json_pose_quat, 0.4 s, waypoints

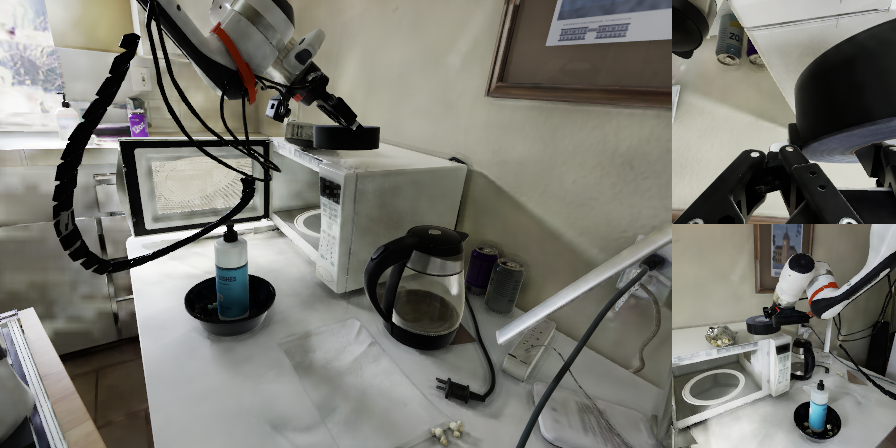R 671 -33 389, 67 -43 -61, 53 85 -2, 44. Camera 70 -513 465, 70 61 -36, 67 -74 7
{"arm": {"position": [0.671, -0.033, 0.389], "rotation": [0.421, 0.241, 0.864, -0.130], "gripper": 0.044}}

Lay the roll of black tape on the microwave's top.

{"arm": {"position": [0.724, -0.052, 0.389], "rotation": [0.430, 0.214, 0.871, -0.105], "gripper": 0.006}}
